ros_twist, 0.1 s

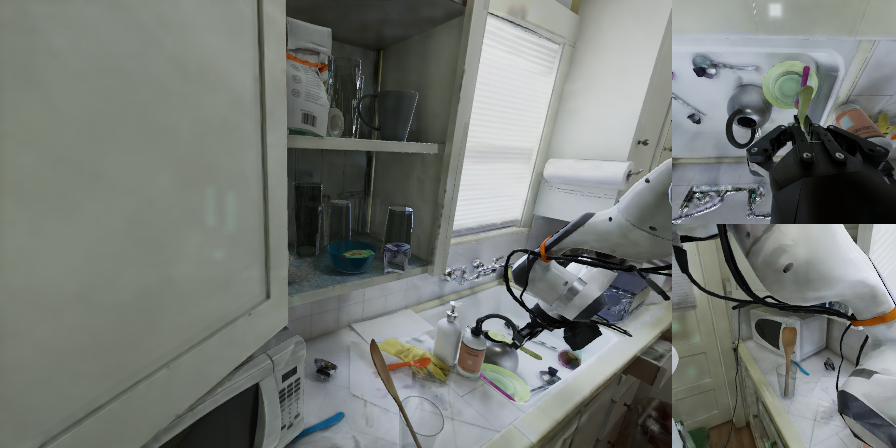R 361 -434 266, 35 -10 -93, 31 95 1, 15. Camera 298 494 825, 65 -71 -27, -73 -68 5

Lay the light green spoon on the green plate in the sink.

twist: {linear: {x: 0.004, y: 0.011, z: -0.147}, angular: {x: 0.00, y: 0.00, z: 0.00}}
gripper: {position: 0.000}
